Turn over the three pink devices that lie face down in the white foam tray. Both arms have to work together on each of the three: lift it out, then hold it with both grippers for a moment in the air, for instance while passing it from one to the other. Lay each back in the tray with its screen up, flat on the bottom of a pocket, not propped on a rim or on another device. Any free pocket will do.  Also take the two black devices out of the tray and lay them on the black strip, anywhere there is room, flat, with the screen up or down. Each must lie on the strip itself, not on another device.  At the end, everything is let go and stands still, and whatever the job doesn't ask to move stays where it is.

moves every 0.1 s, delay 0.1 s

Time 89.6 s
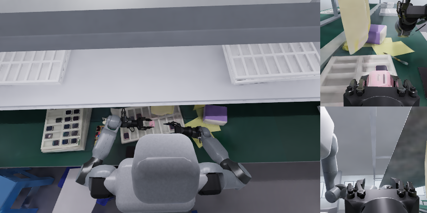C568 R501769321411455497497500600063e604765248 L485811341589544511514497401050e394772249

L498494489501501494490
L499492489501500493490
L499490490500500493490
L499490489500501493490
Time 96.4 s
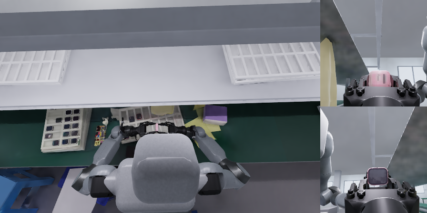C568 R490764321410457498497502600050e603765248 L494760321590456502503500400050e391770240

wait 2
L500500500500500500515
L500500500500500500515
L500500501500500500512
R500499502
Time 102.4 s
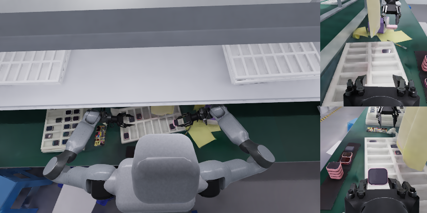C568 R525805341421560490485497599050e623735268 L449805346583555510514496401064e365742256

R506509505501500493490e501493507 L491509506500500507500
R507508504501499493490 L491510506500500507500
R508508505500499493490 L491509506499500506500
R505506504500499494490 L493507505499500505500
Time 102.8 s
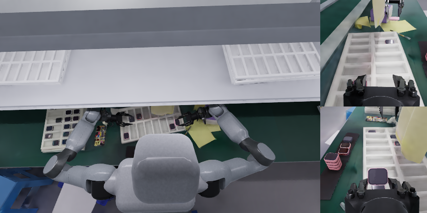C568 R528809343427568490484497599050e623733270 L445808348577563510515497401064e365742258

R504507504501499494490 L493508505500499505500
R506508503501499494490 L492509505500499506500
R505508503500499493490 L491509505499500507500
R506508504500499493490 L491509506499500507500
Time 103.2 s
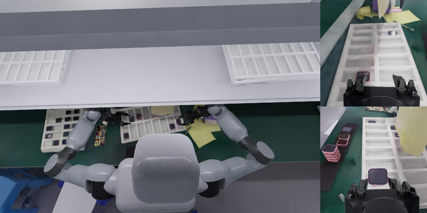C568 R531812345434575491483498599050e622734272 L441812350571569510516497401064e366742260

R504507505501499494490 L491509506499499506500
R504507503500500495490 L493508504499500505500
R503507503500499494490e499496508 L493508505500500506500
R503509503501499493490e498496510 L493509506500499507500
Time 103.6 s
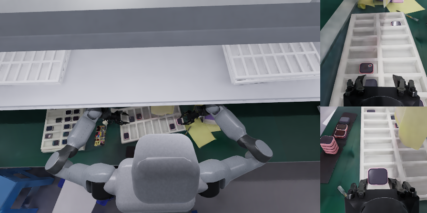C568 R533815347442581491482499598050e621734275 L438816353565576509517498402064e366742263

R502509505501499493490 L493509506499499506500
R502509504500499493490 L494509506499500506500
R501507504500499494490 L493509505500500506500
R501507503501499495490 L495507504500500505500
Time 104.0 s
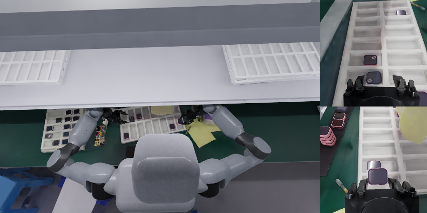C568 R535819349450586491481499598050e620734278 L434820355557582509518498402064e367743265

R501505501 L497504502
R499505501500500497490 L500504502499500503500
R499507503500500496490 L499507503499500504500
R497507502500499496490e497497510 L501507503500500504500
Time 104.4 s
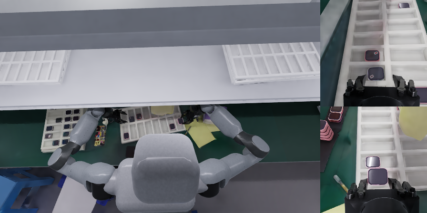C568 R535822350456589492481499598050e619734280 L433822356552585509519499402064e368743267

R498506501500499496490e498496510 L500506502500499504500
R500505503500500496490 L501505502500500503500
R499505503500500497490 L502504503500500502500
R498505501500499497490 L501504502499500503500
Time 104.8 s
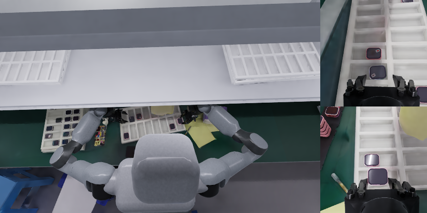C568 R535824351461592492480500598050e618734283 L433824358548587509520499402064e369744269

R500505501500499497490 L500505502
R499505501500500497490 L500504502500500502500
R500505501500500497490 L499505502500500503500
R499504500 L501503501
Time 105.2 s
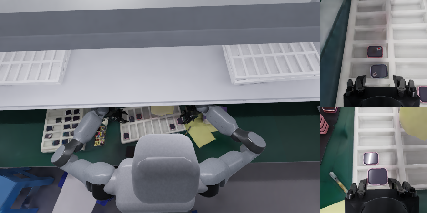C568 R535826351465593493480500598050e617734285 L433826359545589508520499402064e370745271

R499503501500500498490e499495506 L502502501500500501500
R500504501e499495507 L501503501500500502500
R500503502500500498490 L502504502500500503500
R500504502500500497490 L503504502
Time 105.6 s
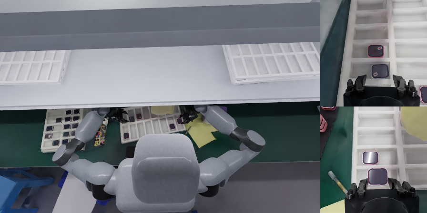C568 R535827352467594493479500598050e616733287 L433827359542590508520500402064e371745272

R499505501500500497490 L503504502500500502500
R499504500 L501504501
R500503500
hold
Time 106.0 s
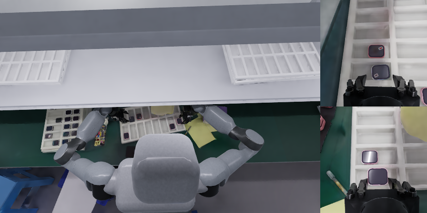C568 R534828352470595493479500598050e615734288 L434829360540591508520500402064e372746273

hold
hold
R500504500 L500502501
R499507500 L501505502
R499511499 L506507503
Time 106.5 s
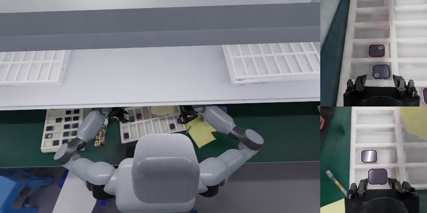C568 R535829353470595493479500598050e615734288 L434829360540591508520500402064e373746274

R499515497 L510508503
R500515497 L511507503
R500513497 L509506502
R500511498 L508506502
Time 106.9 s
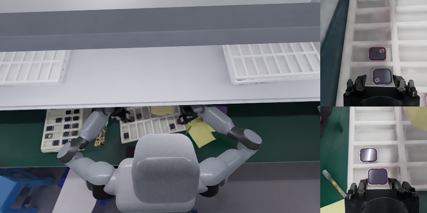C568 R534834353470595493479500598050e614736289 L438832361540591508520500402064e375748276

R499510498 L508507501
R499508498 L507505501
R500506498 L504505500
R500506498 L502506500
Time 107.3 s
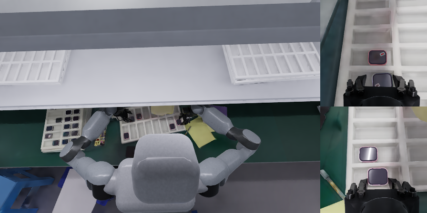C568 R534836353470595493479500598050e613737289 L441834362540591508520500402064e377750277

R500505499500500499514 L500507500
R500503498500500499509 L500508499
R500501498500500500506 L500506499
L500504499
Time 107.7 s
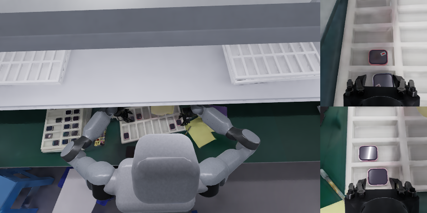C568 R534838353470595494479500598058e613737289 L441836362540591508520500402065e378751277

L499504499
L499503501500500501495
L499503503500500501495
L498503503
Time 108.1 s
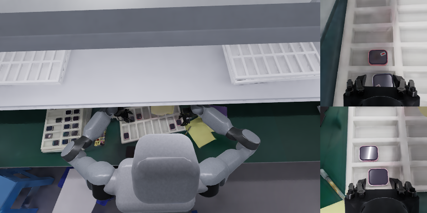C568 R534838352470595493479500598058e613737289 L441837363540591508520500402063e378751277

L497501502
L497500503
L496500503
L496500503
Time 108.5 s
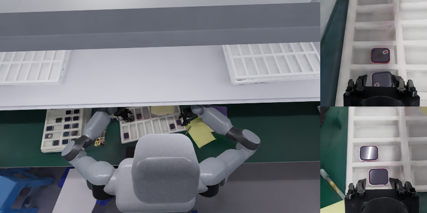C568 R534838352470595493479500598058e613737289 L440838364539592509520500402061e379751278

L497500502
L498500499e502504497
L498501497e501504496
L499501495
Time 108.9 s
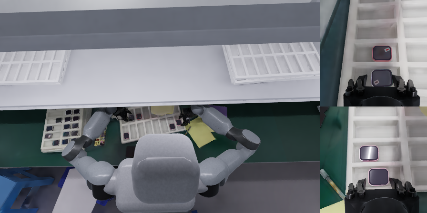C568 R534838352470595493479500598058e613737289 L438838364539592509520501402061e379751278

L498501495
L498501497
L500501498
hold
